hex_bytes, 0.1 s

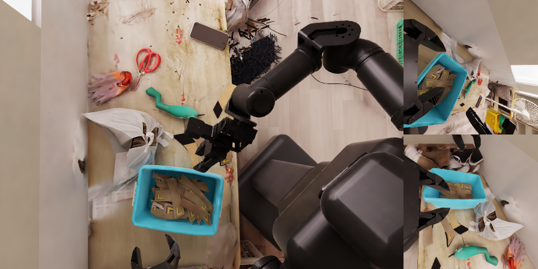R -13 941 -47, -46 79 -41, 12 51 85, 49. L -161 897 -284, -32 59 74, 92 0 40, 94. Camera 1190, 0 100 4, 100 0 0

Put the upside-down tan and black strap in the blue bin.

7E98887D27D97CA7A078A800800800800800800000
